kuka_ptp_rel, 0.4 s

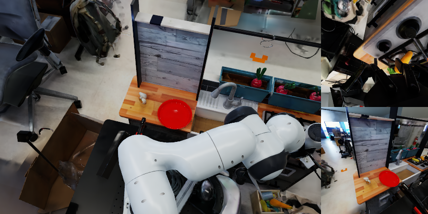R joints -53 78 3 -67 7 175 -16, 512 -636 81, 35 -36 -87, 70 72 -1, 51. Camera -185 -96 1265, 50 15 -85, 29 -96 0

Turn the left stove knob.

PTP_REL {A1 3.14, A2 -4.11, A3 -2.53, A4 -4.94, A5 0.28, A6 -5.21, A7 2.77}
GRIP(51.0)
